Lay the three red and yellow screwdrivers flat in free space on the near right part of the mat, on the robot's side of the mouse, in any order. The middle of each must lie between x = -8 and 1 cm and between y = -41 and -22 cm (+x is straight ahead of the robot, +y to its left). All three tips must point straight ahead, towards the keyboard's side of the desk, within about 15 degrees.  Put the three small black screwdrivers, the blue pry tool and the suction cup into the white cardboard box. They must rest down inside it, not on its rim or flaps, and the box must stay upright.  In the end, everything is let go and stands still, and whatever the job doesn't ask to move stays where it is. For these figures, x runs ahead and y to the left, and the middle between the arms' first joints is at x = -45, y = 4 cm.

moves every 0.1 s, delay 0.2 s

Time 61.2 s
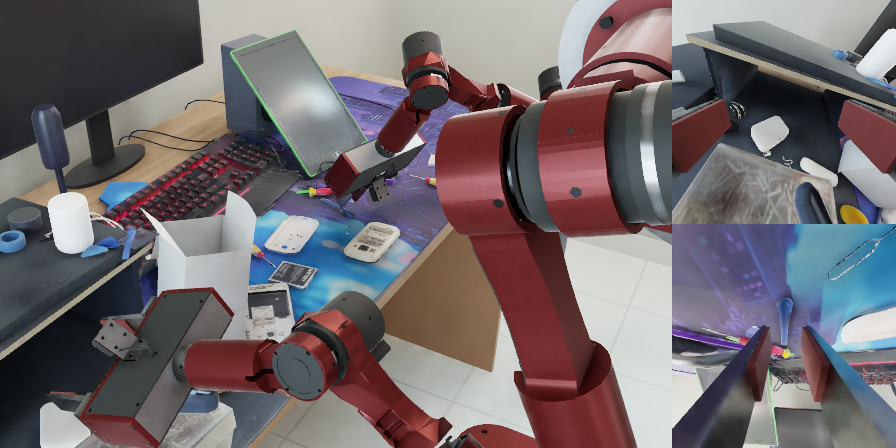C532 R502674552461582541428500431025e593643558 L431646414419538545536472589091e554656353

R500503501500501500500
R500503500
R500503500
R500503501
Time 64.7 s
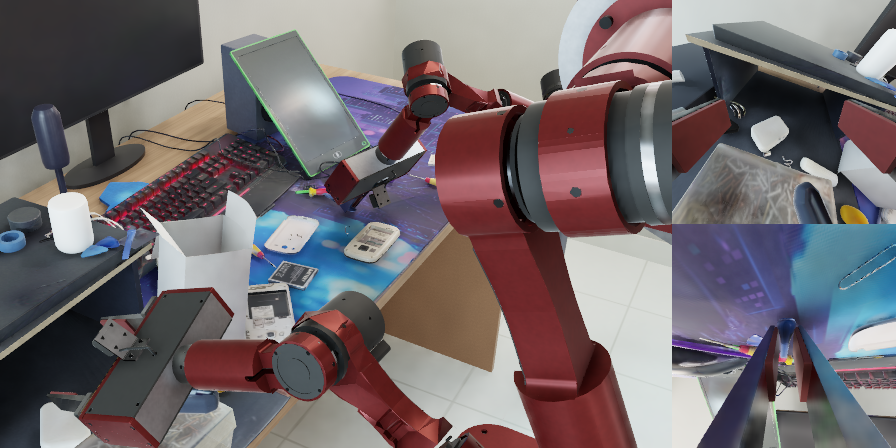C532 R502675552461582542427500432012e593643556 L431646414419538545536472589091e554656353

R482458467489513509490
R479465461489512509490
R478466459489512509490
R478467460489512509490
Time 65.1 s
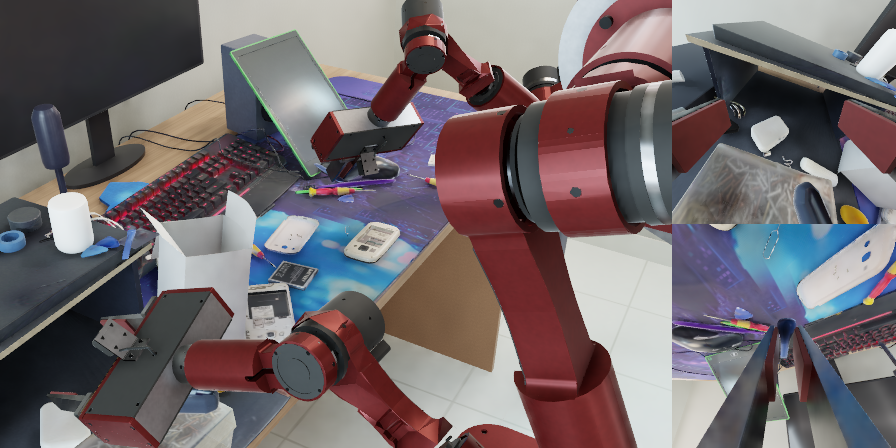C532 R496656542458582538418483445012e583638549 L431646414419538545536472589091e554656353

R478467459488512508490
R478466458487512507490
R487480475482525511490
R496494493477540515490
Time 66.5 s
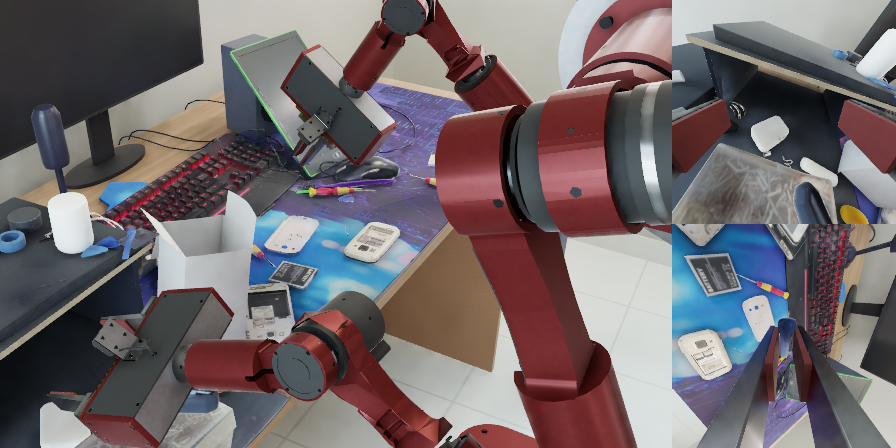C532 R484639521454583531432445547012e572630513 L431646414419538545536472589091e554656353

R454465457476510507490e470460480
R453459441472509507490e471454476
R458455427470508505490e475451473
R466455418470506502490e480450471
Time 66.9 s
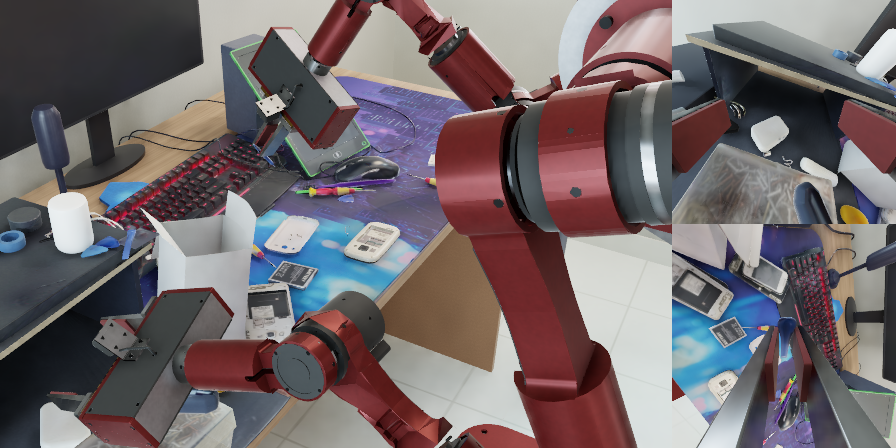C532 R469628507449585512444456570012e564618507 L431646414419538545536472589091e554656353

R478461421474504499490e487456474
R488469433481502498490e492466480
R496480457488500499490e497480487
R500492484496500500490e500494495
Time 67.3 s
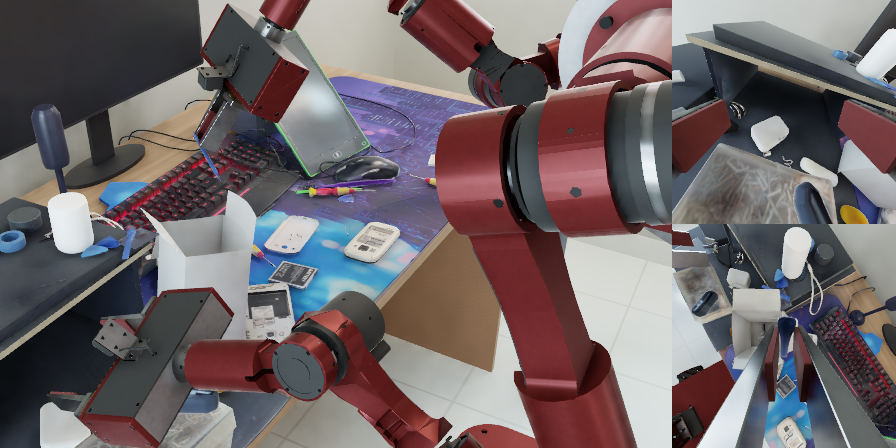C532 R456611475448583482452489587012e556600496 L431646414419538545536472589091e554656353

R500499497
hold
hold
hold
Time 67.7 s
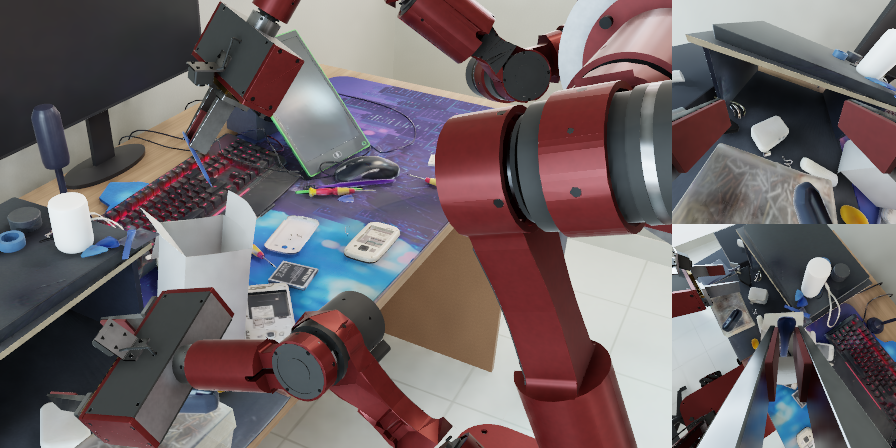C532 R456608467448582476452495588012e555595493 L431646414419538545536472589091e554656353

R498505501e499499501
R493520501501501497490e499499502
R489539502502501494490e497497504
R488554502502501492490e497498506
R491564501503501491490e496498508
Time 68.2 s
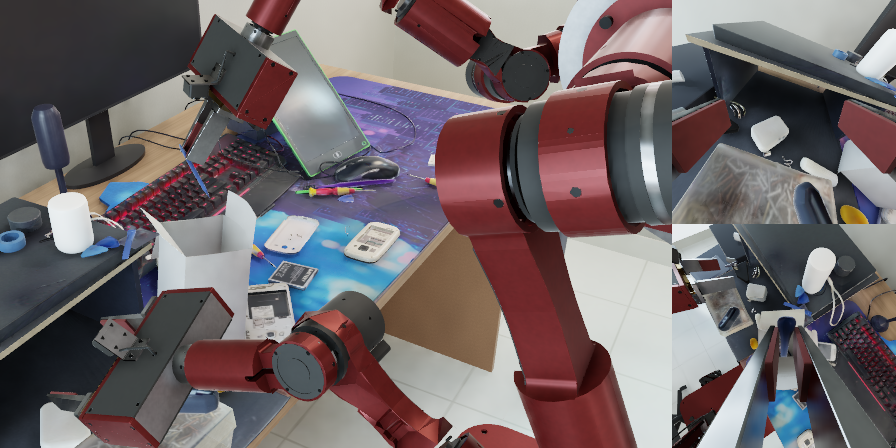C532 R454614467451584477453496588012e555595494 L431646414419538545536472589091e554656353

R496568500503500491490e496498508
R502565498503499492490e497498507
R506559497503498492490e497498507
R508546496502498494490e497497505
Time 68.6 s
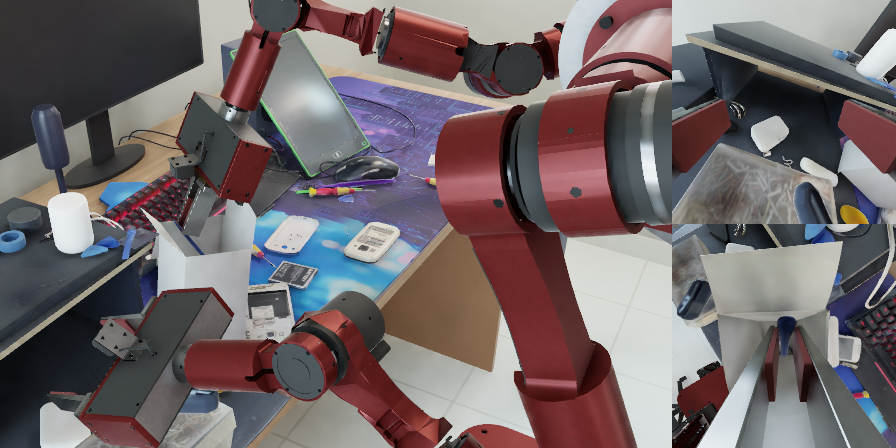C532 R451641467462590481453498588012e554595497 L431646414419538545536472589091e554656353

R505526498501499497490e499501502
R503510499e500500501
hold
hold
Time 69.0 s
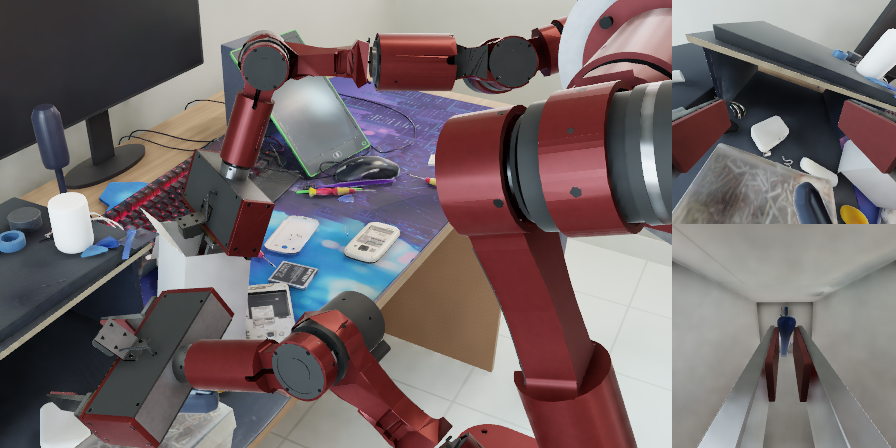C532 R454657466469593483451500587012e552594499 L431646414419538545536472589091e554656353

hold
hold
R500500500500500500514
R500500500500500500507
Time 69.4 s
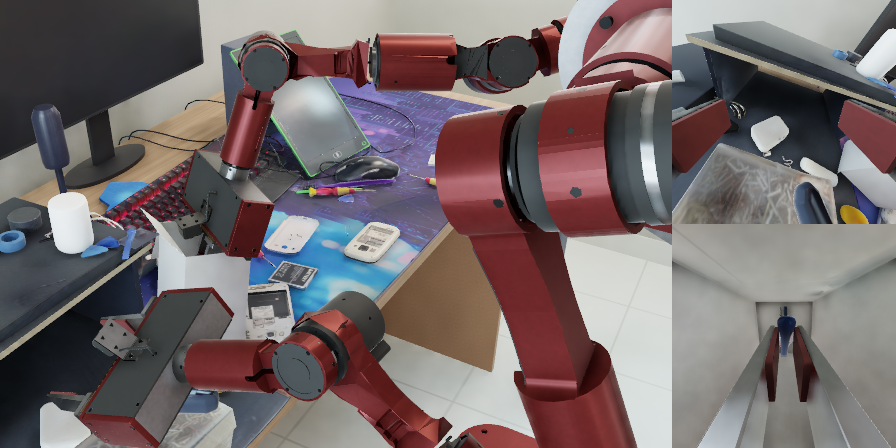C532 R454657466469593483451499587012e552594499 L431646414419538545536472589091e554656353

hold
hold
hold
hold
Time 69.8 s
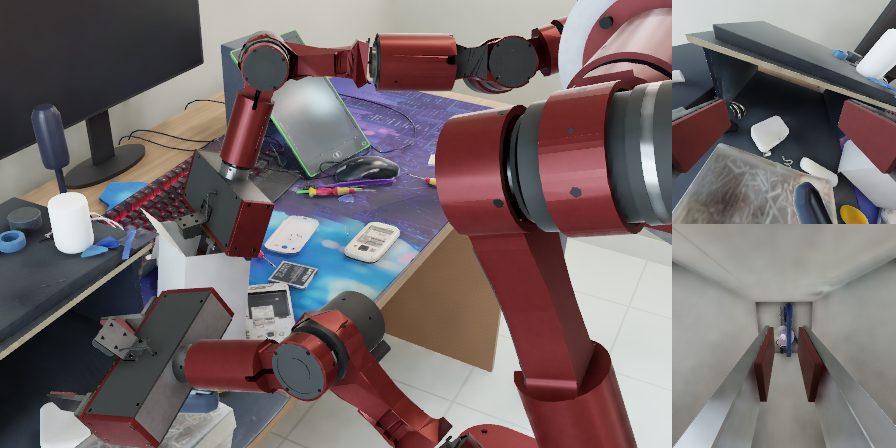C532 R454657466469593483451499587019e552594499 L431646414419538545536472589091e554656353

hold
R502476501
R503452501
R507446503
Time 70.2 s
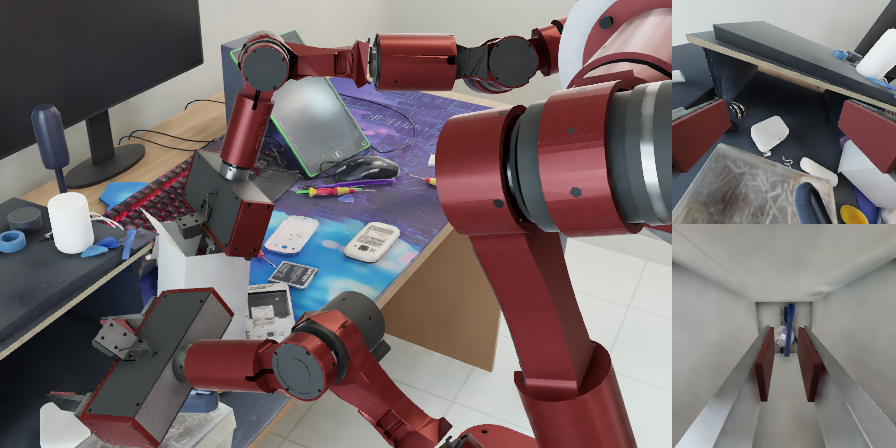C532 R454656467469594483451500587019e552593499 L431646414419538545536472589091e554656353

R511446506
R514455522505493502511
R515465537510487503511
R516469543511486502500
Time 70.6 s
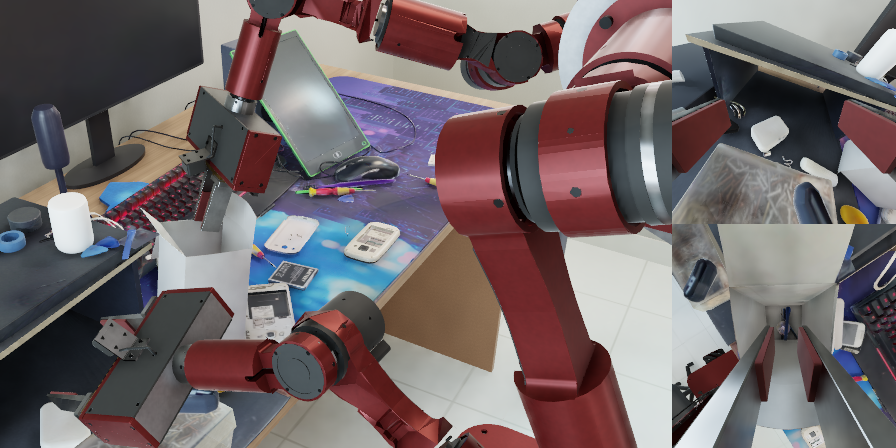C532 R457634470469594484449498586023e553591496 L431646414419538545536472589091e554656353

R515468543511486502500
R508481525514470504500
R502495507517454504500
R500500501516452504500
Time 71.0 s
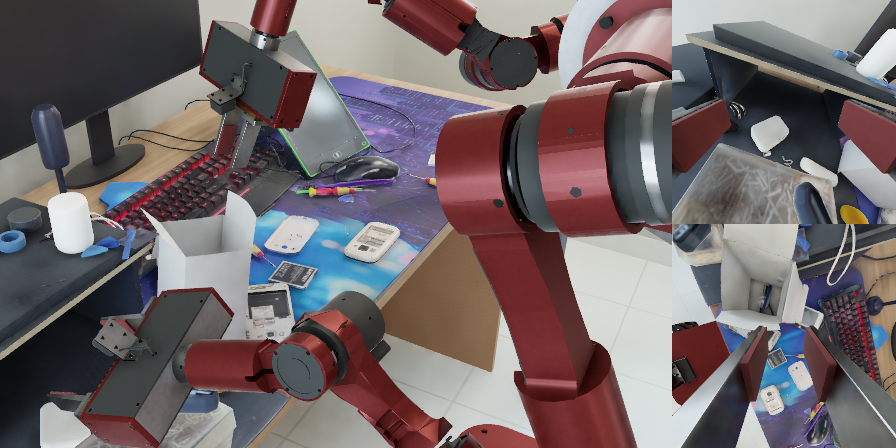C532 R463620486468594492428481567029e552593499 L431646414419538545536472589091e554656353

R500500500516452504500e499501505
R500500501509473502500e500500500
R500500501502495500500
hold
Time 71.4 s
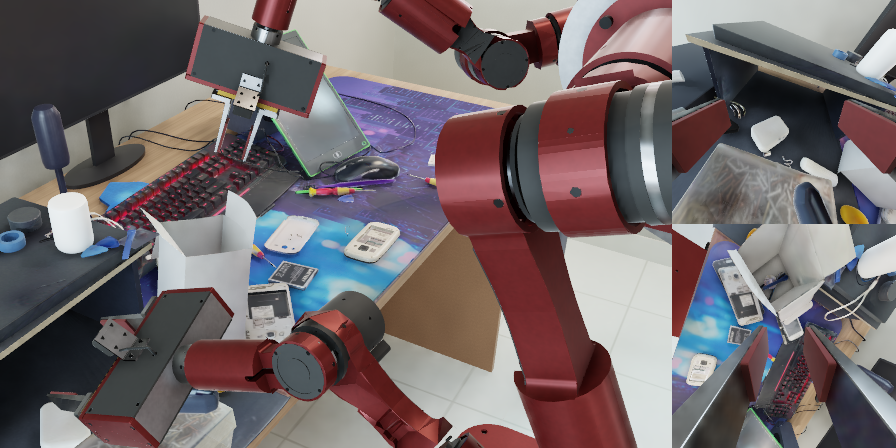C532 R464620487468594492405468501029e551594504 L431646414419538545536472589091e554656353

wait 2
R498507504502499501500e501504501
R492525516509494501500e502510507
R488548531518487500500e503517514
R488564544524483498500e505524519
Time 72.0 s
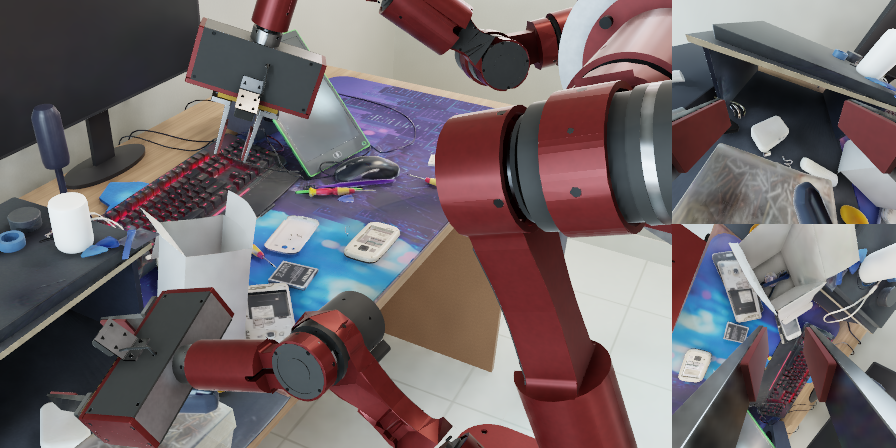C532 R463622488468594495406467495029e551596504 L431646414419538545536472589091e554656353

R491576555528480496500e507528523
R497579561528479494500e509530524
R503574559525480492500e510528522
R506559549520484492500e509521517
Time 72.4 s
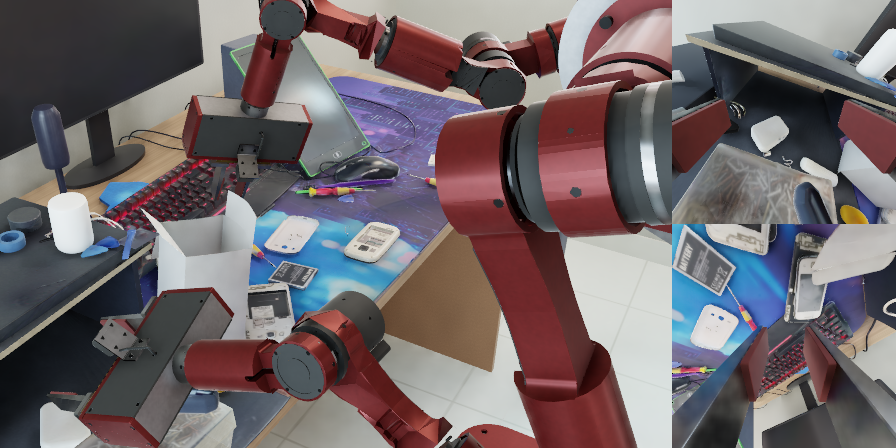C532 R458650508469593521411479459029e553605512 L431646414419538545536472589091e554656353

R505535530512491495500e506513510
R503514512504496498500e503505505
R500503502
R500500500
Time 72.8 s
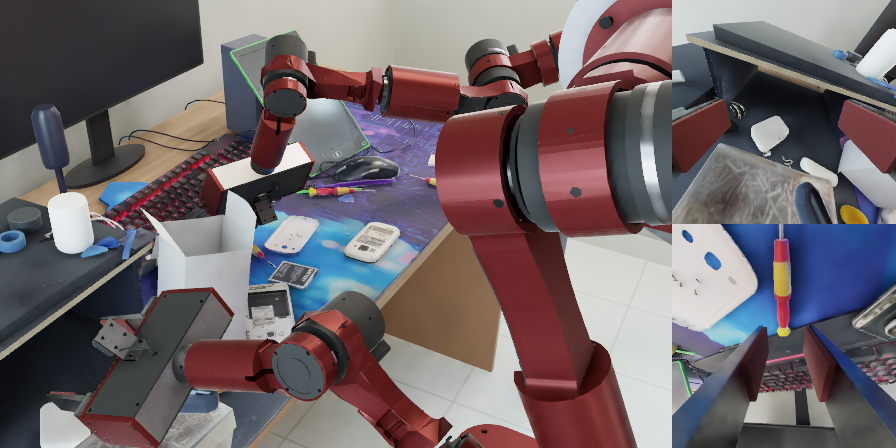C532 R460671525472588537420500440029e556613518 L431646414419538545536472589091e554656353

hold
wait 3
R500506502
R500512504501501500500
R501509503
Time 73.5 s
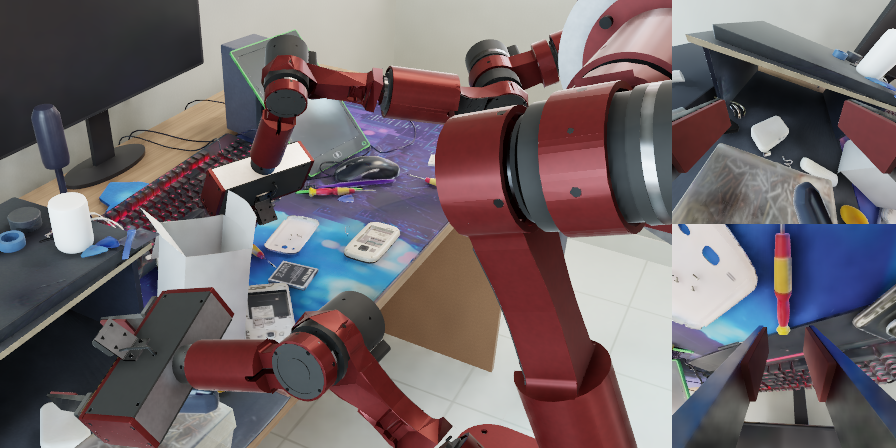C532 R460671525471588537421500439029e557613519 L431646414419538545536472589091e554656353

R500507500
R500511500
R500513500
R500513500
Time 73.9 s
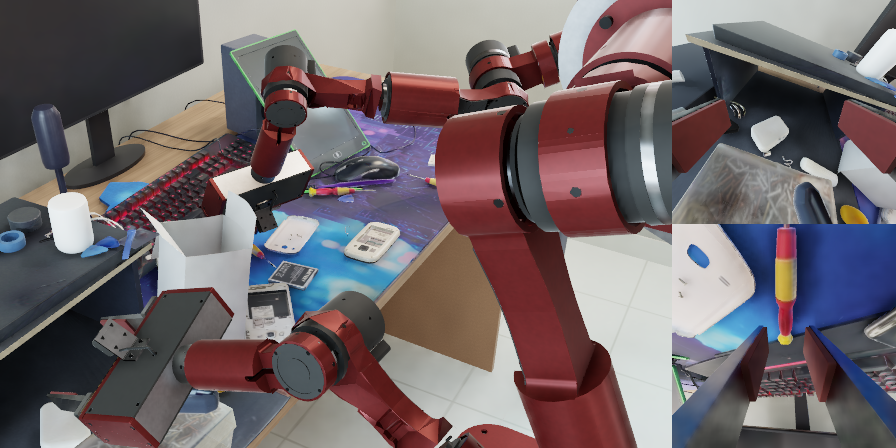C532 R460676526471588538421500439029e557614519 L431646414419538545536472589091e554656353

R500508500500500500471
R500502500500500500471e501500495
R500500500500500500489e501500495
R501500499500500500489
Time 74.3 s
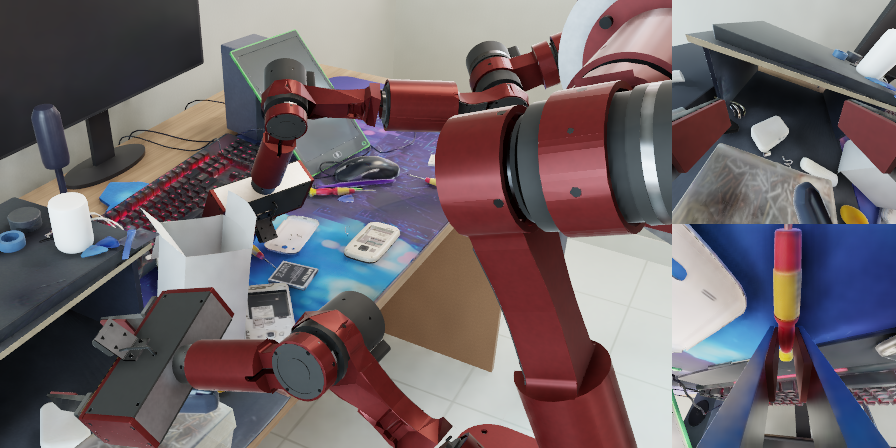C532 R460680526471588538421500439012e557614518 L431646414419538545536472589091e554656353

R501500500500500500489
R500480500
R500460499
R510452505497508500490
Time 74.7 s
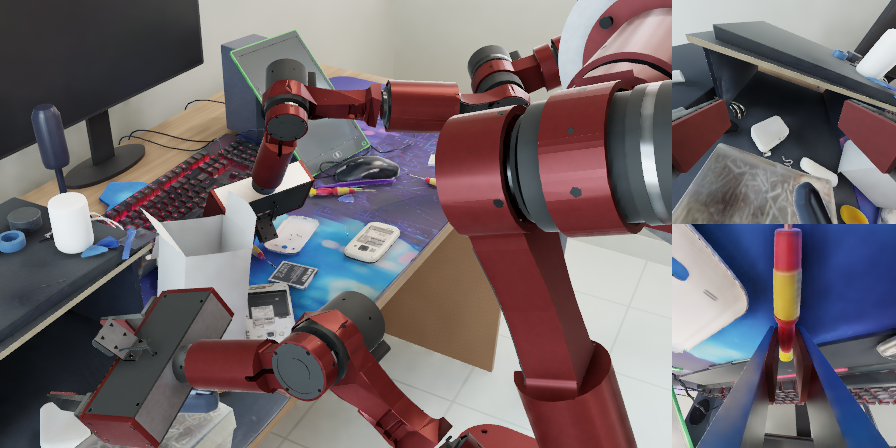C532 R460678526472588538421501439011e557614517 L431646414419538545536472589091e554656353

R522453510493515500490
R514472508490531509490
R503494503488545517490e504500485
R501501500488547519490e505501481
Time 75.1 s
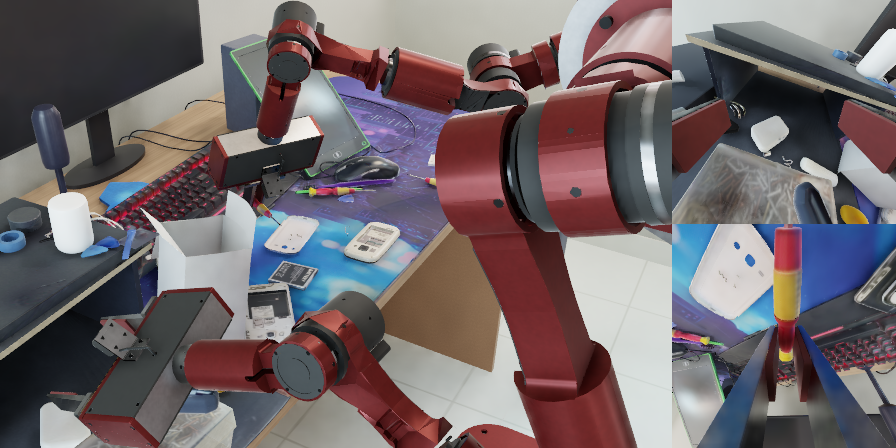C532 R465660528476590536411494456011e557613518 L431646414419538545536472589091e554656353

R501501499488547519490
R501500500488547519490
R501500500488547519490
R500501500493525510490
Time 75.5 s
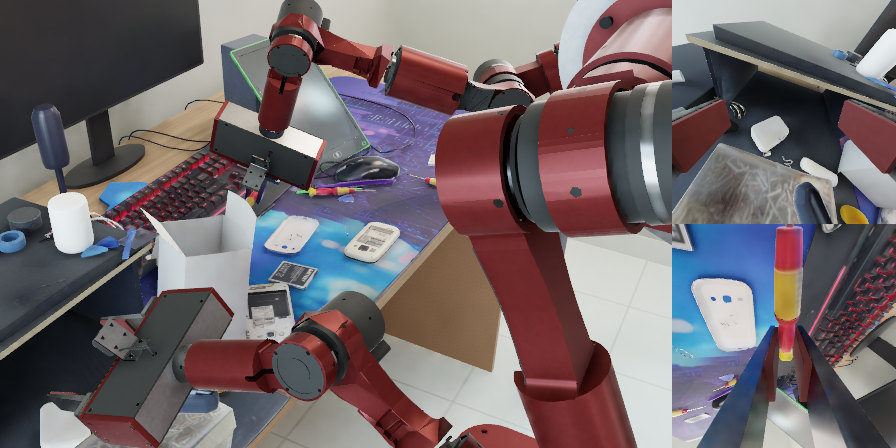C532 R466659529476590537411465529011e558613513 L431646414419538545536472589091e554656353

R500500500498504502490
hold
hold
hold
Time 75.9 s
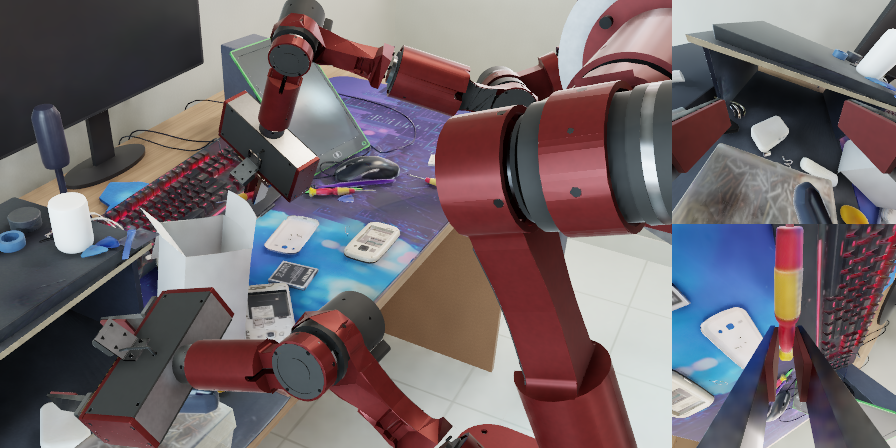C532 R465659529476590536430458558011e558613511 L431646414419538545536472589091e554656353

hold
R506503505499503499490e500501502
R519510517496511496490e502505508
R538518531492520493490e504511516
R556524542489529491490e509518523
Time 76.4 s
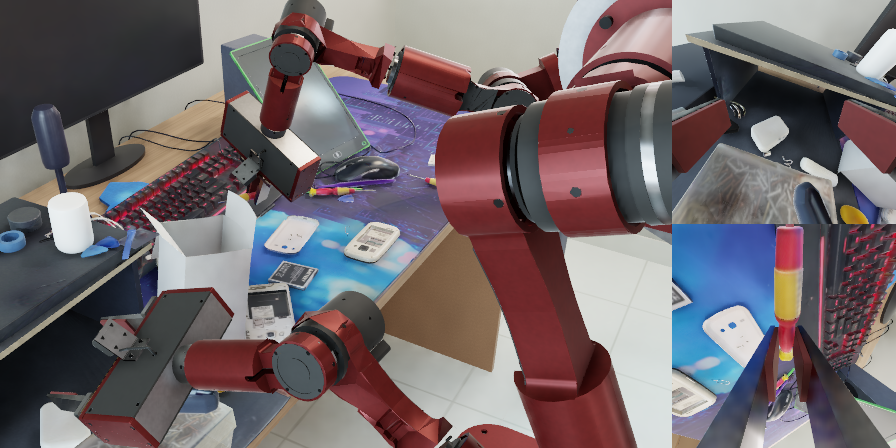C532 R468660530479591536432460561011e559614512 L431646414419538545536472589091e554656353

R570526546487536489490e513521528
R582525547486541487490e516524532
R588521543488542485490e519525534
R590515536488543484490e522525533
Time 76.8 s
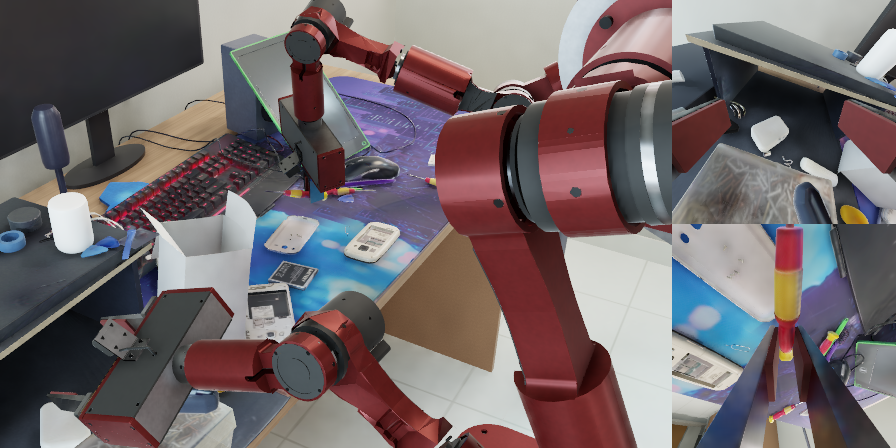C532 R493670547507597523464481591011e563620521 L431646414419538545536472589091e554656353

R584508530490541485490e523522532
R576502522492536486490e524520529
R563498515494530487490e522516524
R547497510495523490490e517512518
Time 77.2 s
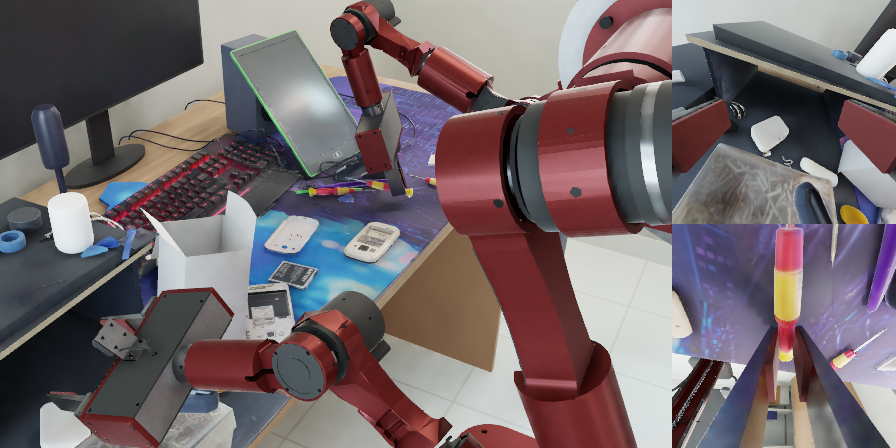C532 R530675561534594493524499597011e571630535 L431646414419538545536472589091e554656353

R528497506497514494490e511507511
R511499502499505498490e504503504
R502500500
hold
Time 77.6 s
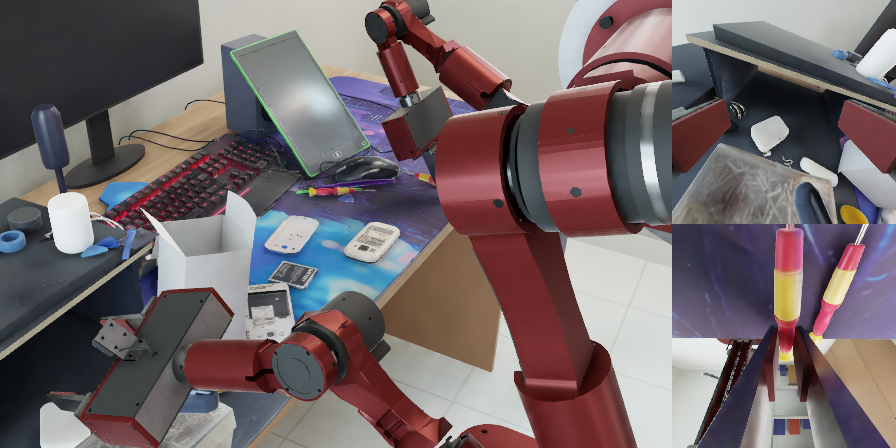C532 R547674565541588477550499586011e578634542 L431646414419538545536472589091e554656353

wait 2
R500506500
R500512501
R501509500
R500507500
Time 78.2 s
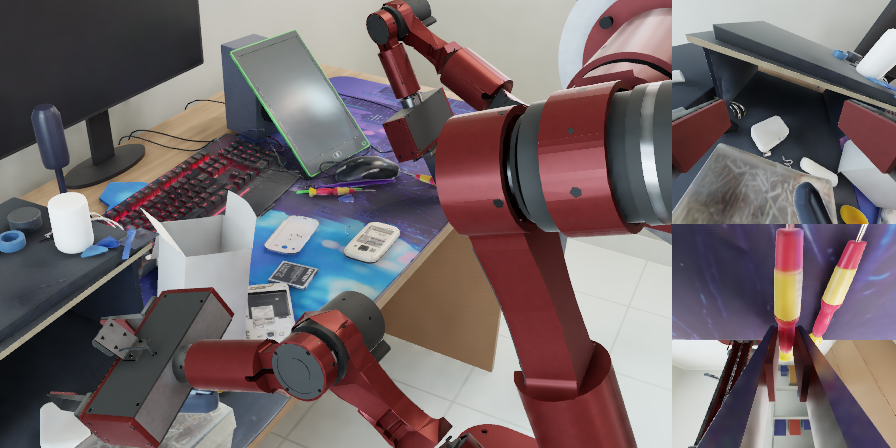C532 R547675565541588477550499586011e578635542 L431646414419538545536472589091e554656353

R500509500
R500507500
R500502500500501499514
R500500500500501499512
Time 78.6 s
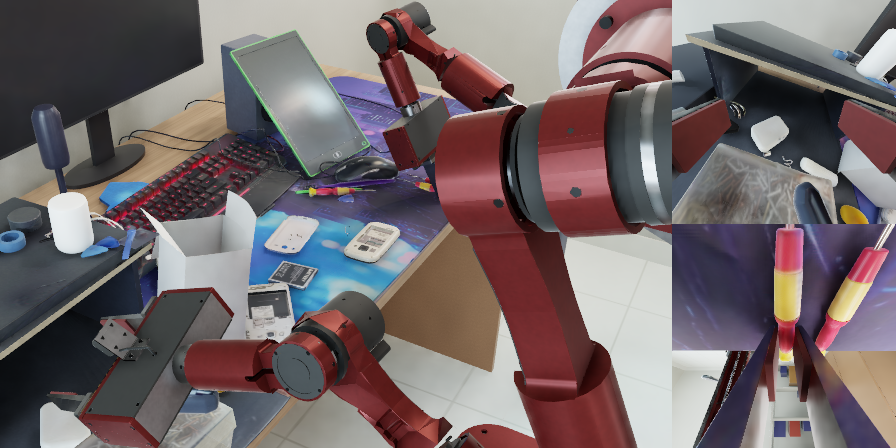C532 R547679566541588477550499586011e579636541 L431646414419538545536472589091e554656353

hold
hold
hold
hold
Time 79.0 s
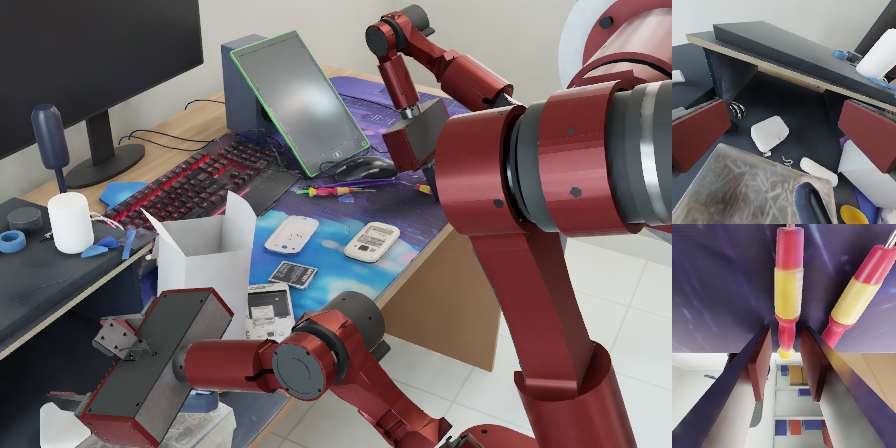C532 R547679565541588476551499586024e579635541 L431646414419538545536472589091e554656353

R500480500
R500460500
R500473500
R500493500
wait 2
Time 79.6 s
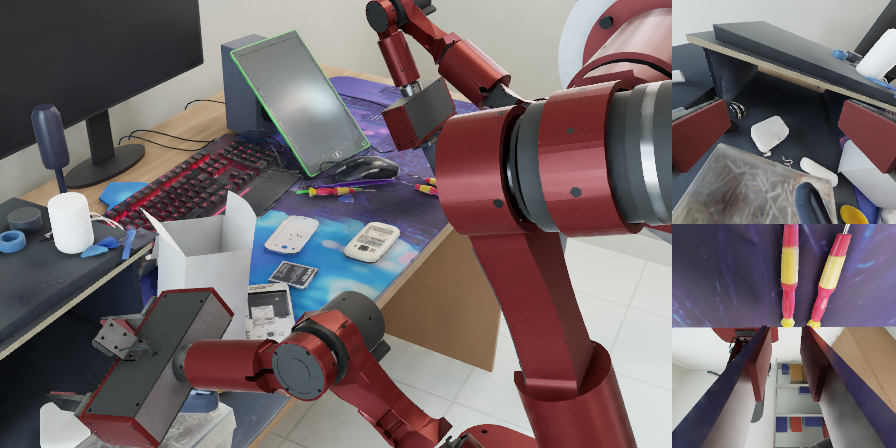C532 R547669565541588476551499586024e577633543 L431646414419538545536472589091e554656353

hold
R493502502501497502500e499499501
R475505507503490508500e496496504
R452507511505482514500e491492507
R434508511506478518500e488488510
R425506506505476520500e487487511
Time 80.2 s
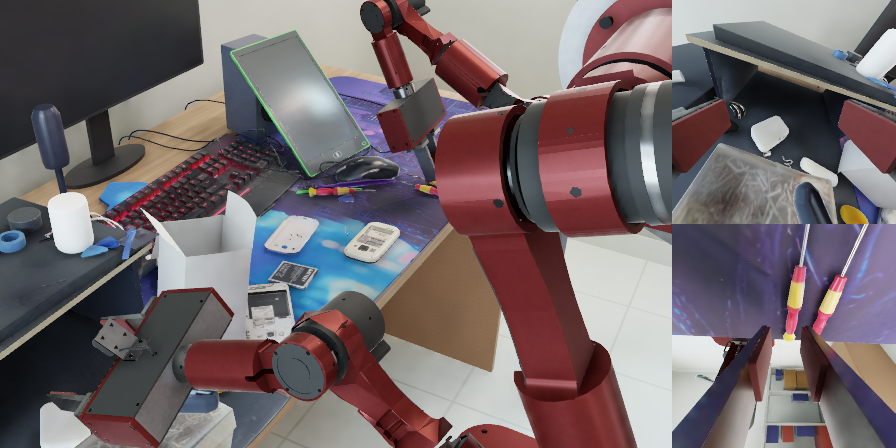C532 R539671567536592483542500591024e575632544 L431646414419538545536472589091e554656353

R423503501504476520500e487486512
R430501496504480518500e488487511
R446500495503486514500e491490509
R467499496501491508500e494493506
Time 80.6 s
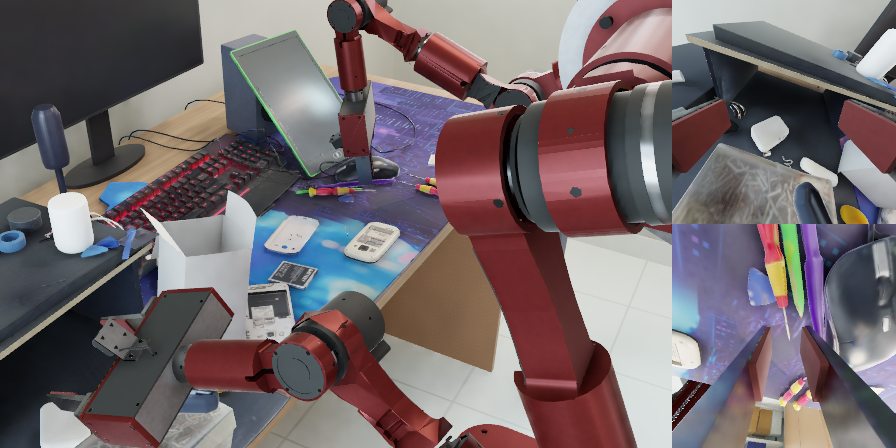C532 R508674568511599498508501600024e570627548 L431646414419538545536472589091e554656353

R488499499500497503500e498497502
hold
hold
hold
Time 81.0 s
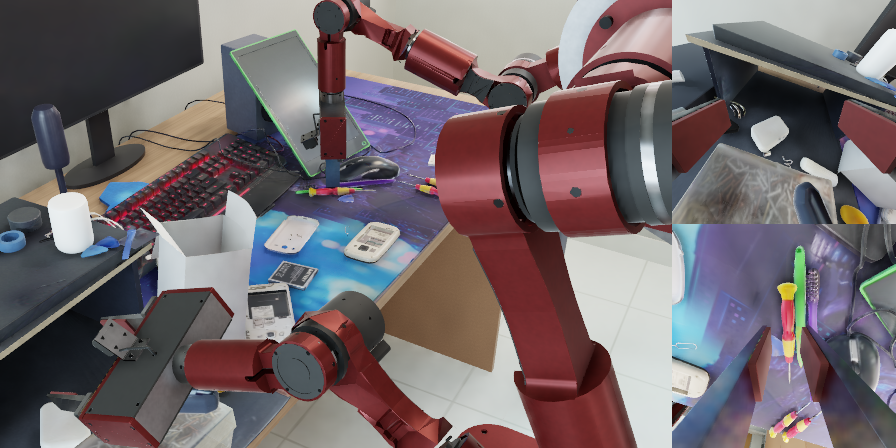C532 R496673567501600501497499600024e568624550 L431646414419538545536472589091e554656353

hold
R500502500501499500500
R499503500
R499502500502499500500
R499503500503499500500
R499502500
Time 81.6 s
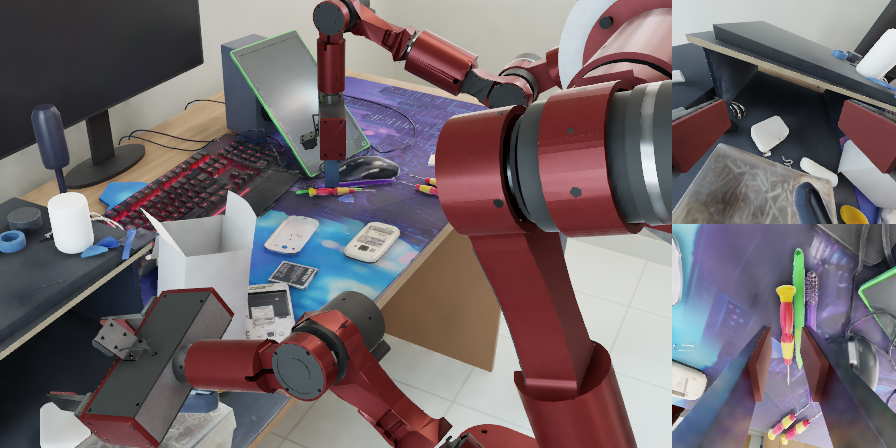C532 R496674567500600502496498600024e568625550 L431646414419538545536472589091e554656353

R499502500
R500503500502500500500
R500503500503499500500
R499503499
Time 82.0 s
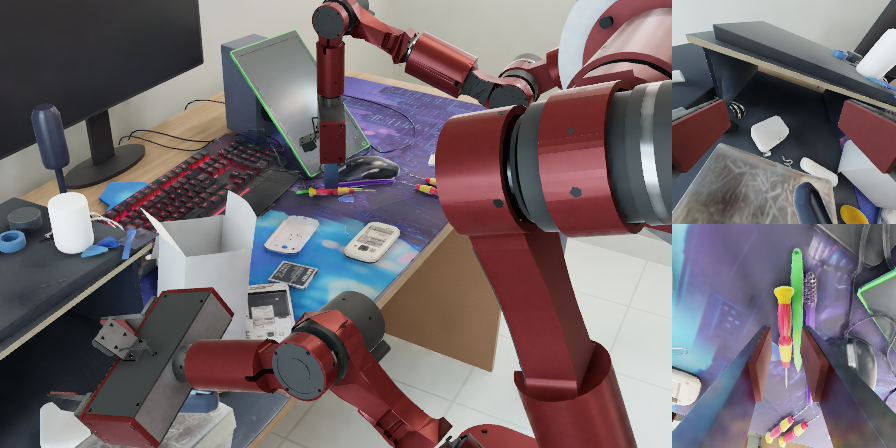C532 R496675568500600505495495600024e568625550 L431646414419538545536472589091e554656353

hold
R499501500502500501500
R499502501503499501500
R499503500
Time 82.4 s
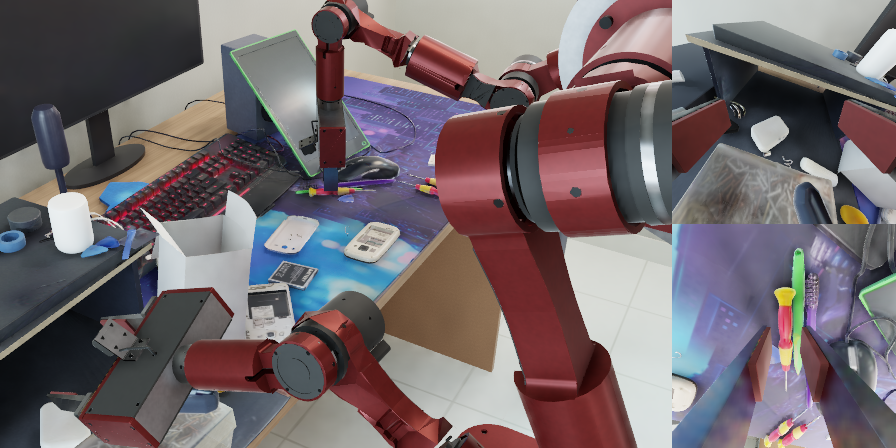C532 R495676568500600507494493600024e569626549 L431646414419538545536472589091e554656353

R499503500502499500500
R500502500
R500502500
R500503500e499500494
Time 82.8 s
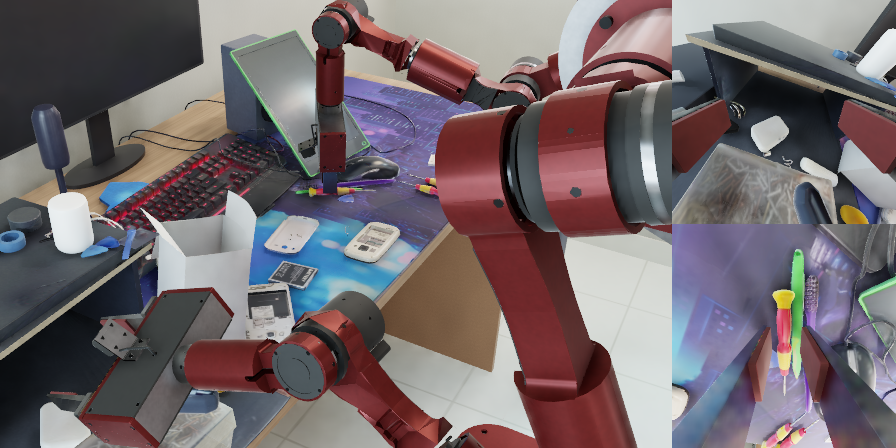C532 R495677568499599510493489599024e569627548 L431646414419538545536472589091e554656353

R500503500e499500494
R500503499
R500503500
R500503500
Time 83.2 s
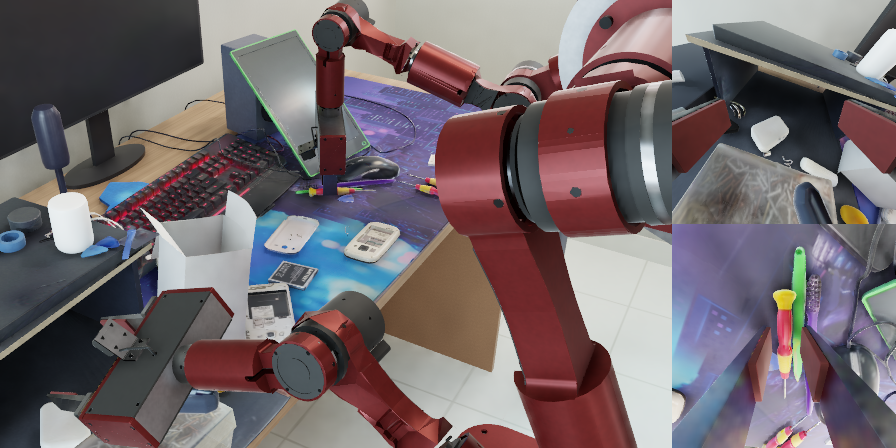C532 R495678568499599511493489599024e569627546 L431646414419538545536472589091e554656353

R500503500
R500503500
R500503500
R500503500
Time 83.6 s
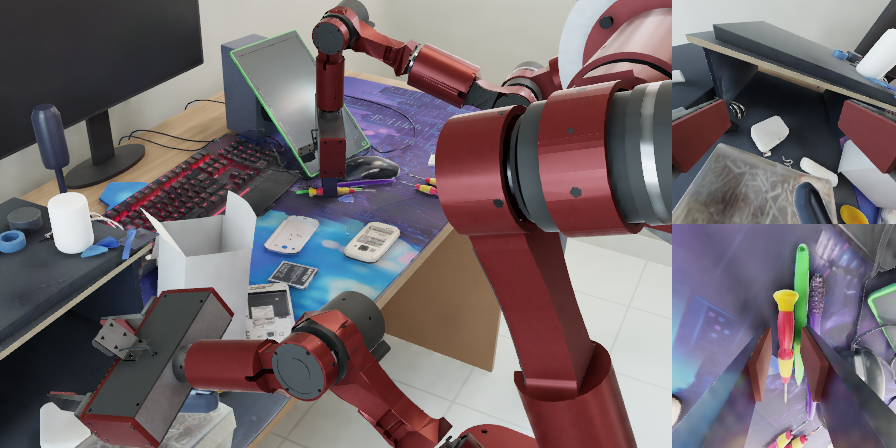C532 R495679568499599511493489599024e570627546 L431646414419538545536472589091e554656353

R500503500
R500503500
R500502500500500500476
R500500500500500500476
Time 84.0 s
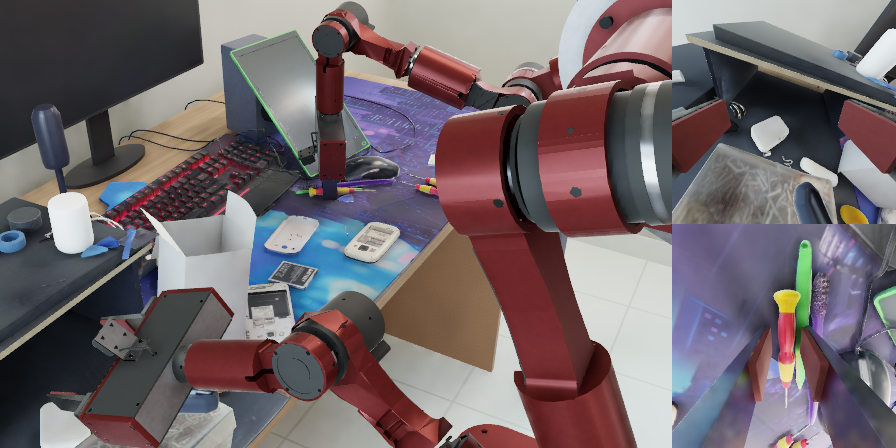C532 R495680568499599511493489599024e570627546 L431646414419538545536472589091e554656353

R500500500500500500488
R500500500500500500488
R500500500500500500488
hold
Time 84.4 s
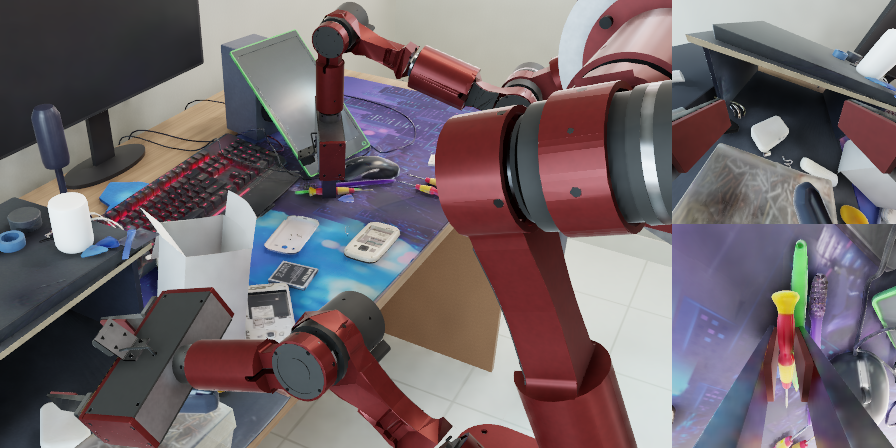C532 R495680568499599511493489599013e569627546 L431646414419538545536472589091e554656353

R500480500
R500460500
R499450500500492500490
R499445501500484500490
R499467501500467498490
R499491501501452496490
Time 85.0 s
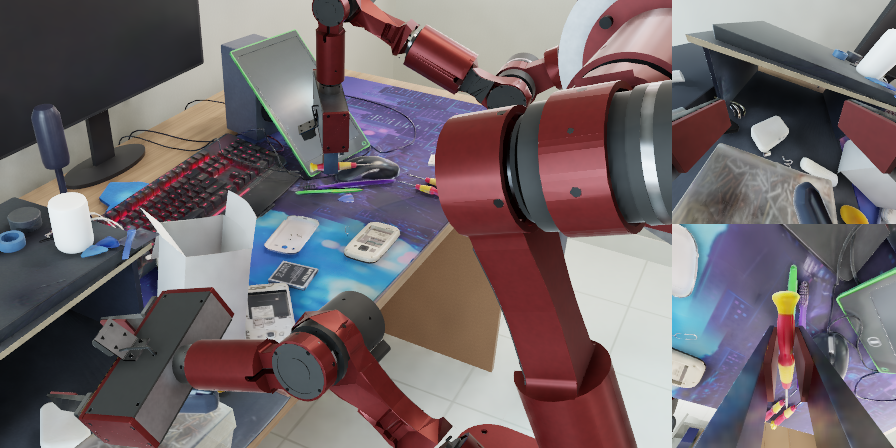C532 R495665567499599510484490598013e567624548 L431646414419538545536472589091e554656353

R500500501501448495490
R500499502501448495490
R500499501501449495490
R500499502502449495490e501497511
